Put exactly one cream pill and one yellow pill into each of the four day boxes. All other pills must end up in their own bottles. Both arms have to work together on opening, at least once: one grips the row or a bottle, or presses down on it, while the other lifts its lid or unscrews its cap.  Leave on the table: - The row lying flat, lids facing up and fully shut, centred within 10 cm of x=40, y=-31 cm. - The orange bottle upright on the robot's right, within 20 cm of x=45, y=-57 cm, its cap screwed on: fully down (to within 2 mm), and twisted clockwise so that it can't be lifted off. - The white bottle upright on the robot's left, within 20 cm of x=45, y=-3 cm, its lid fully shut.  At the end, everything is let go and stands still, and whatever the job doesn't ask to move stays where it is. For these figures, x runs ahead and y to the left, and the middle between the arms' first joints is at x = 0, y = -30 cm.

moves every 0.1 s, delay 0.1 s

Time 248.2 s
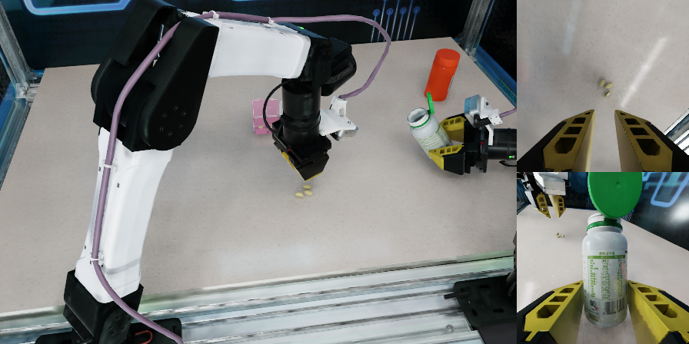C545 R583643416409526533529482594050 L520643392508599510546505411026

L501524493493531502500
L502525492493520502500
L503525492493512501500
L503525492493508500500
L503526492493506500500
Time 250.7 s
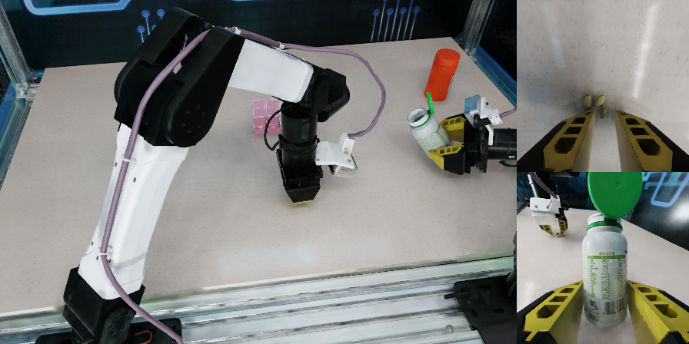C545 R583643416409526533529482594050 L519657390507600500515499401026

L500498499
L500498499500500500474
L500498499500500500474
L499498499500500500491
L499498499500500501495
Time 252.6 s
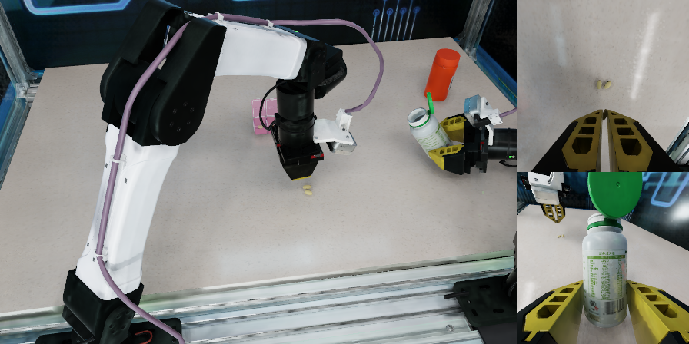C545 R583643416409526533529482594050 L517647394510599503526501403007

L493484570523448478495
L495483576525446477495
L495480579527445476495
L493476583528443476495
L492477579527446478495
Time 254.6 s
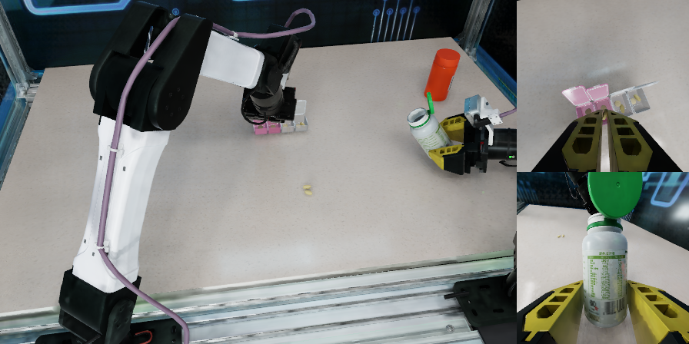C545 R583643416409526533529482594050 L509646442512577562598499483006

hold
L501501498
L501501498
L501501498
L501500498
L501501498
L501501498
L501501498
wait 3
L500504498
L500507498
L500508497
L500509497
L500508498500500500514
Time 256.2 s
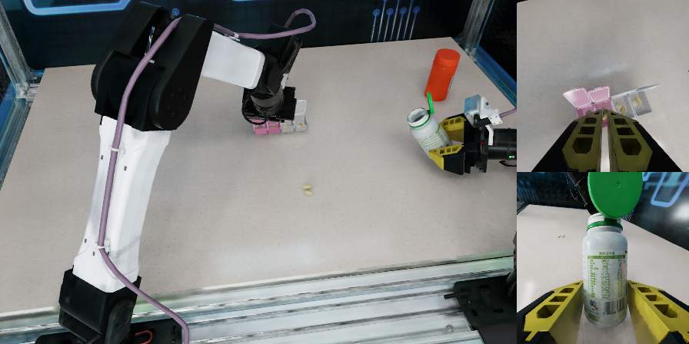C545 R583643416409526533529482594050 L509646442511577563599499483006

L500508498500500500507
L499507498
L499506498
L499506498
L499507498
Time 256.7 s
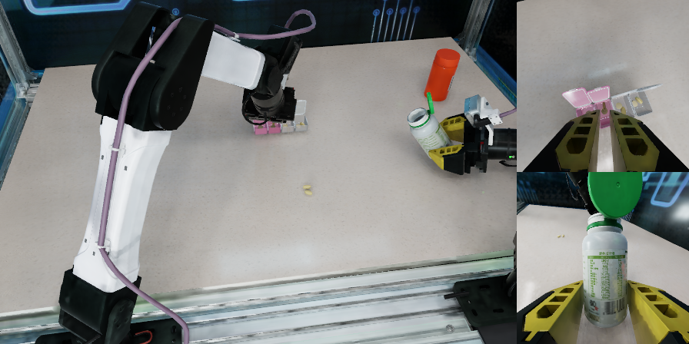C545 R583643416409526533529482594050 L509647442511577563599499483013

L499507497
L499502498
L500497498499498500500
L501488494499496500500
L502480490499493500500
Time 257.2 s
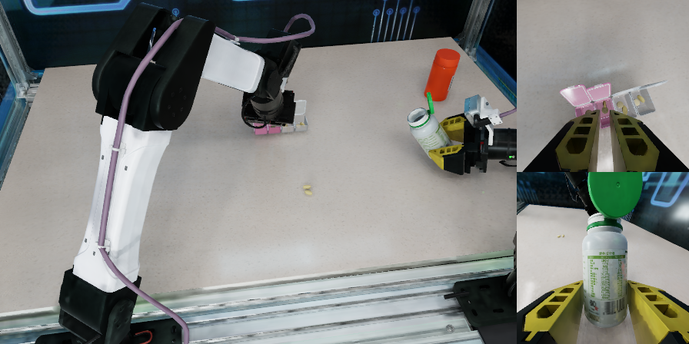C545 R583643416409526533529482594050 L508648442511577563599499484013

L506477475495489499500
L510473462491484497500
L515473447484475494507
L517472437479467492507
L517476429474459491509
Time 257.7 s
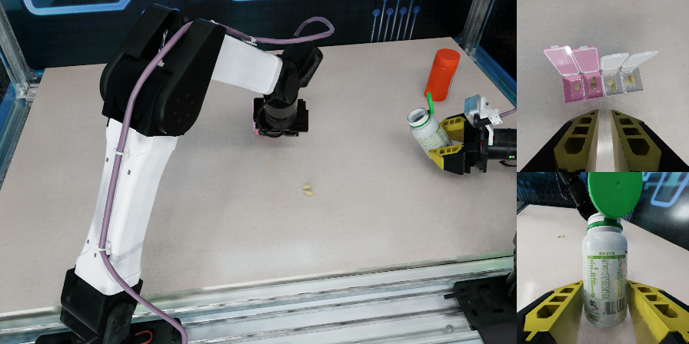C545 R583643416409526533529482594050 L514649431505584554600495499017

L513485420469455492505
L508495416465454493508
L506506413462455494505
L500510425466463497505
L498507438471471499500
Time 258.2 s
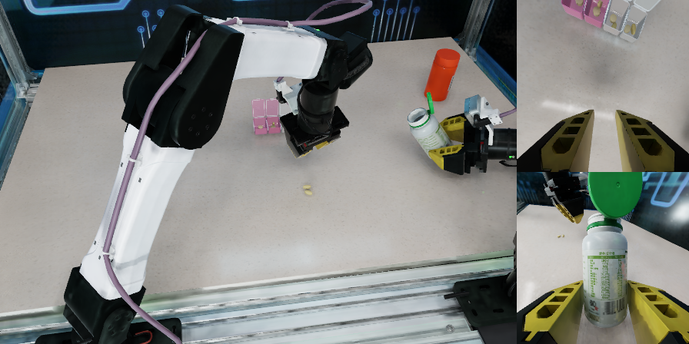C545 R583643416409526533529482594050 L524645408500596528587486547029

L495499458480481501500
L495494473487489502500
L494493480490494502500
L494494483492497503500
L494494484492498503500
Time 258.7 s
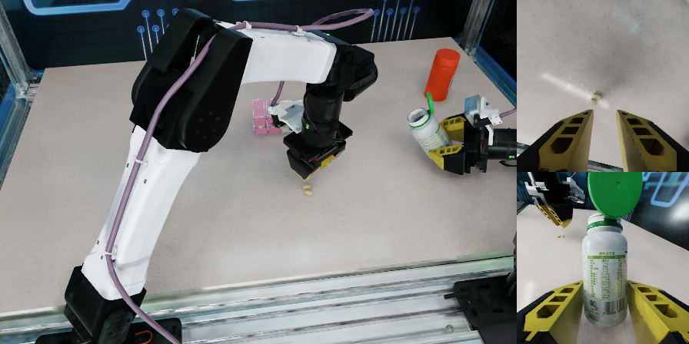C545 R583643416409526533529482594050 L525648399499599513576492565030

L494494484493499504500
L493495485494500504500
L492498487494500504500
L492499490495500503500
L494499494497500502500
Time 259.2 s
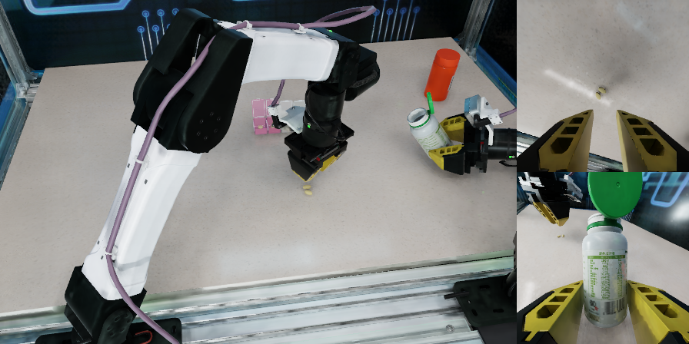C545 R583643416409526533529482594050 L525646396498600508575496566030

L496499497
L497499500
hold
hold
hold
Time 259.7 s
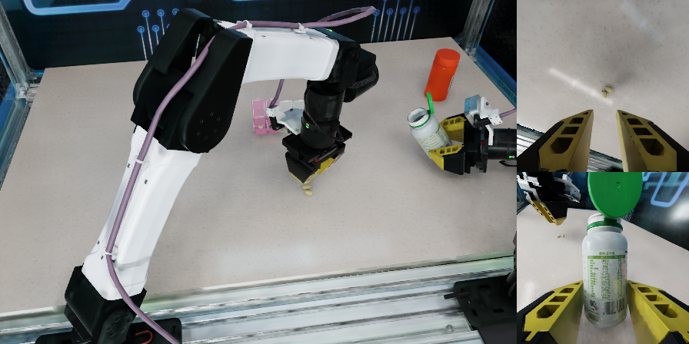C545 R583643416409526533529482594050 L523646395496600506575499566030

L501502501
L502505500
L502511500
L502517500
L502521500
L502524501
L504523502
L504523502
L504521502
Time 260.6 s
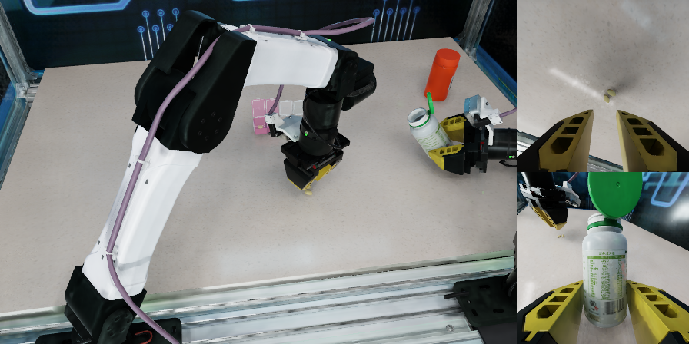C545 R583643416409526533529482594050 L523650394496600505575500566030

L504521502
L504518502
L504517502
L503514502
L503512501
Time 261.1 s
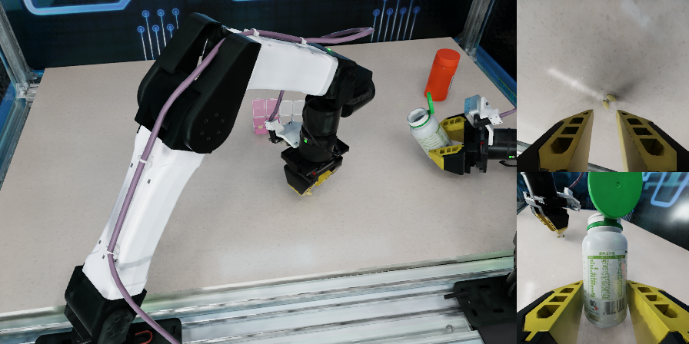C545 R583643416409526533529482594050 L523654394496600506575499566030

L503512501
L502511500
L502511500
L502509500
L502506501
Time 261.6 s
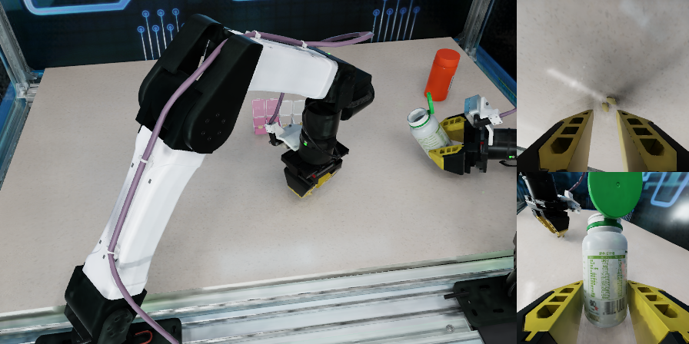C545 R583643416409526533529482594050 L523656395496600506575499566030

L502502501
hold
hold
hold
hold
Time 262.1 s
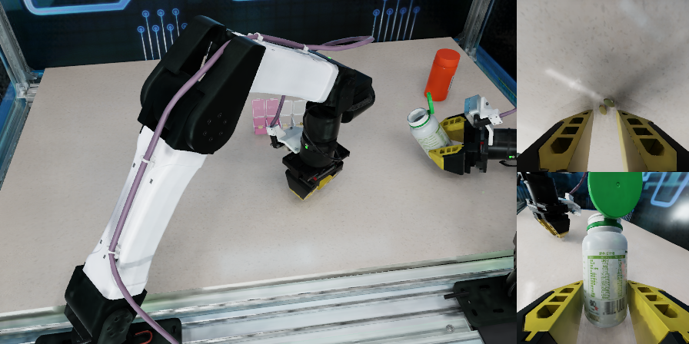C545 R583643416409526533529482594050 L524657395497600507575498566030

hold
L499500499500500501470
L499499500500500501470
L499499500500500501489
L499499500500500501494
L499499500500500501494
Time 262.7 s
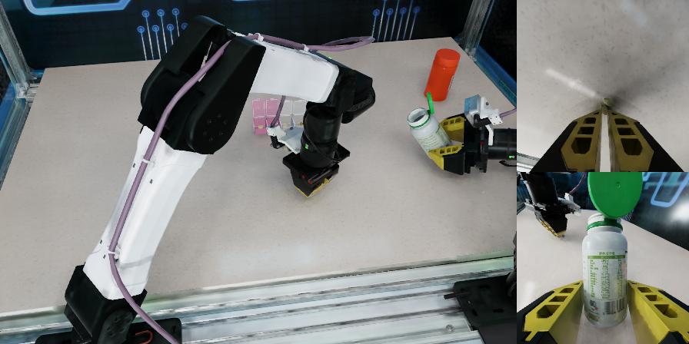C545 R583643416409526533529482594050 L524657395497600506575498566007

L499499500500500501494
L499494500
L499489500
L499476500
L499463500
L496458508504503501494
L491459513506507502494
L479466531514517504494
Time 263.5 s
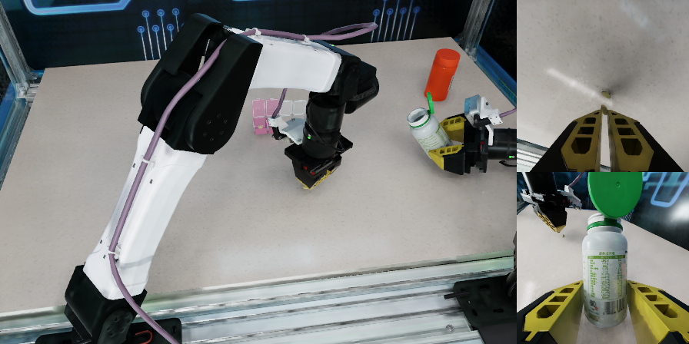C545 R583643416409526533529482594050 L524652395496600506576499565007

L470469549521526506494
L462471567529534507494
L459474580533538507494
L463475586537542507494
L469473591539544507494
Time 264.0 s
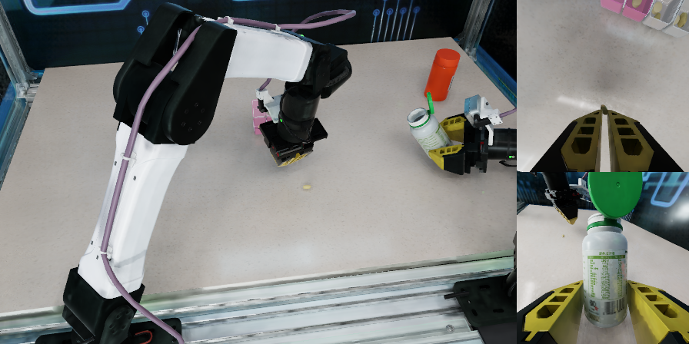C545 R583643416409526533529482594050 L511649410492596526592498539007

L477472587538541506494
L484469584537538505494
L494472568531528502494
L501475554524520500494
L508478540518513498494
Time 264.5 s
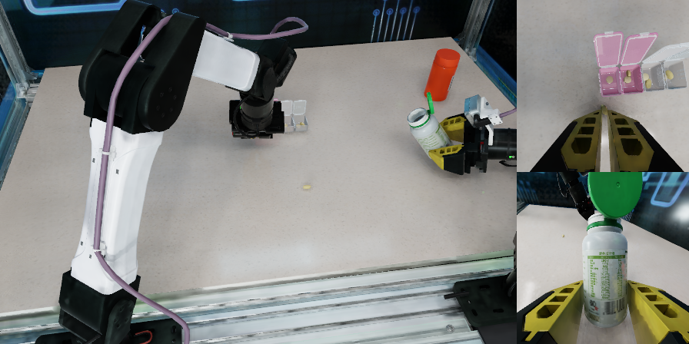C545 R583643416409526533529482594050 L500651432500585552600500499007

L509484529513509497494
L507488522510506497494
L505490519508504497494
L504489517507503497494
L504488516507503497494
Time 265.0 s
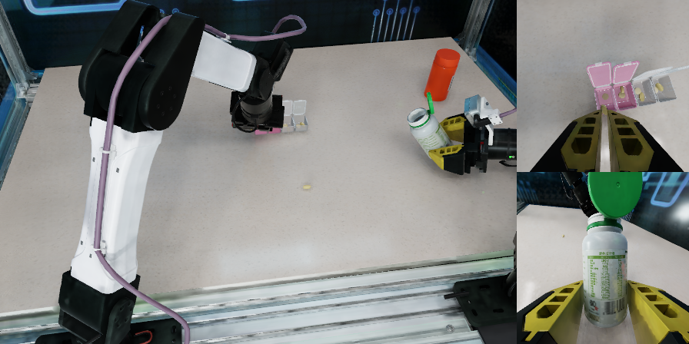C545 R583643416409526533529482594050 L501649437504581558600501492007

L504488516507503496494
L504487516507503496494
L504488515507502496494
L504490511505502497494
L504493507504501498494
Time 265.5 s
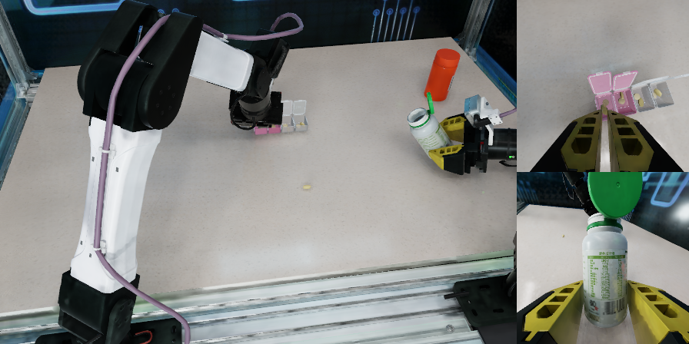C545 R583643416409526533529482594050 L501648439506579561600500490007

L503495504
L501496502
L501498501
hold
hold
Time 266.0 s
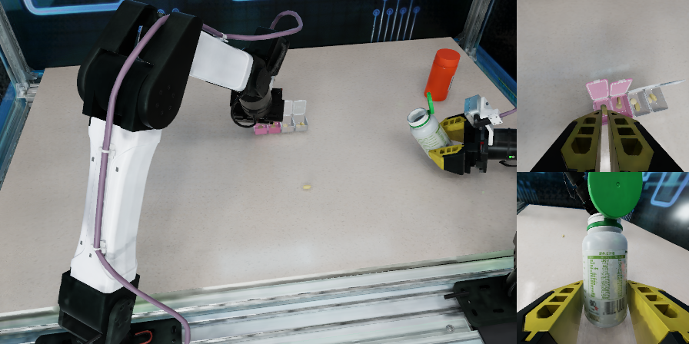C545 R583643416409526533529482594050 L502646441508577563599499489007

hold
L500502500
L500505500
L500506500
L500507499
L499508498499500501514
L499508497498500501508
L498509497498500501505
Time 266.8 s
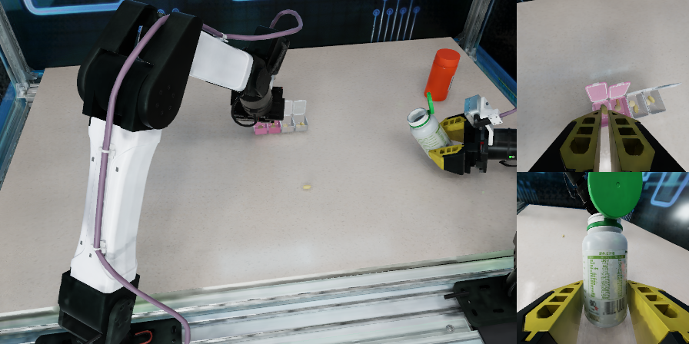C545 R583643416409526533529482594050 L502646442508576564599498489009

L498509497
L498509497
L499508497
L499505498
L499500497
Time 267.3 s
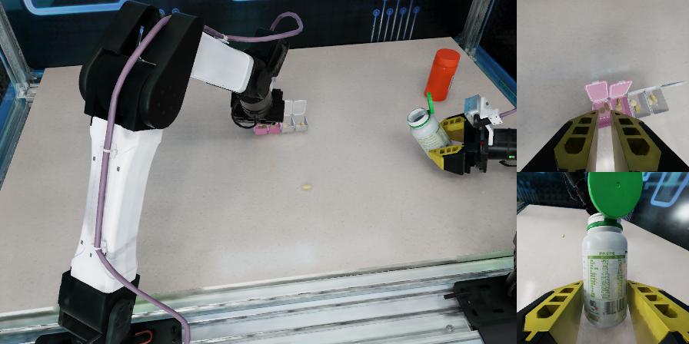C545 R583643416409526533529482594050 L502647441508577564599499489015

L499496497499499500500
L500488490
L501479484498500501500
L507478471495510505500
L512475459492520509500
L522480448489535513505
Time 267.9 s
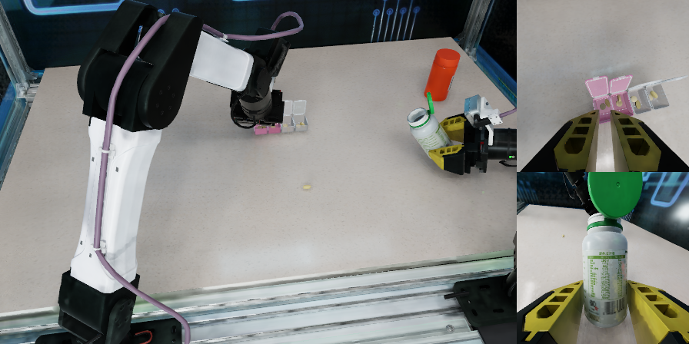C545 R583643416409526533529482594050 L503646439508578562599500486015

L527489441485546517505
L527499437481553520506
L526501435480557522500
L528495438480559521505
L528497438480559521500
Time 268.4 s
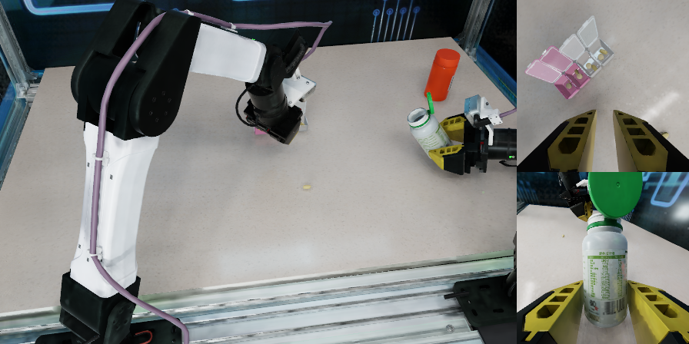C545 R583643416409526533529482594050 L513645421519589540576512436022

L524506435478558522505
L518512431476557524500
L509510439479546521500
L502504449482536517500
L494499462486522512500
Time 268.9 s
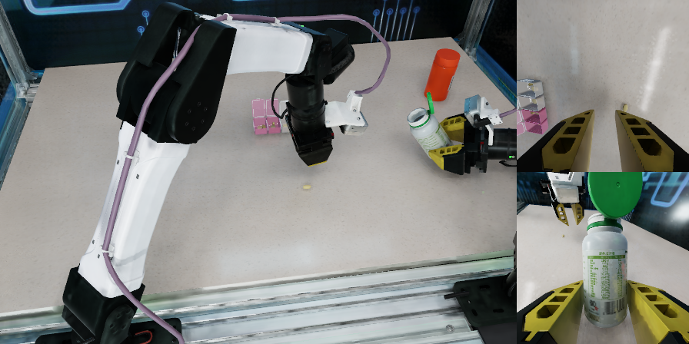C545 R583643416409526533529482594050 L526647404516598512518509402027

L491497473489513508500
L491497479492507506500
L492497481493504505500
L494496483493503504500
L494496483493502504500
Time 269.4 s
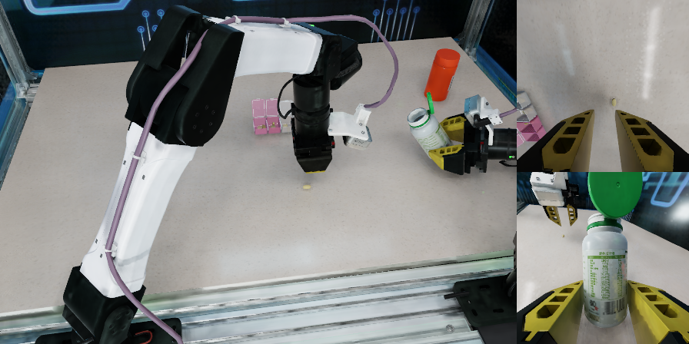C545 R583643416409526533529482594050 L525647399511599506504505400027

L495496485494502503500
L496498488495501503500
L496499491496500502500
L497499495
L498500498
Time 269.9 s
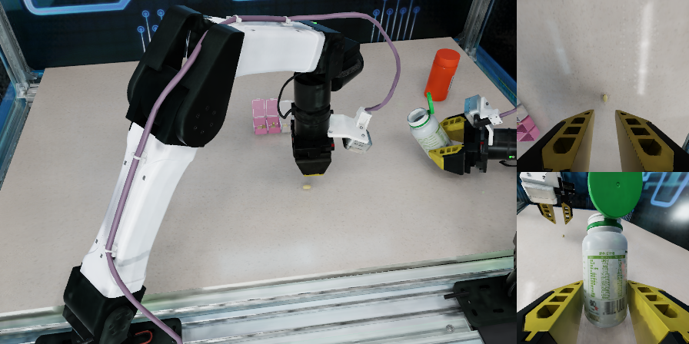C545 R583643416409526533529482594050 L524646395508600500502500400027

hold
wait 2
L499502501501496500500
L498504501501492500500
L497509501501488500500
L496515501501486500500
